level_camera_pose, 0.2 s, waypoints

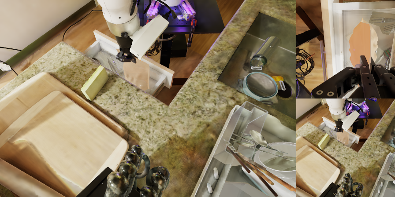R -58 483 418, 7 99 12, -58 14 -80, 7. Camera 537, -1 89 46, 100 1 0
R486621354507599512442514420007

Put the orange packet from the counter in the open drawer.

R486621356508599511441513421006
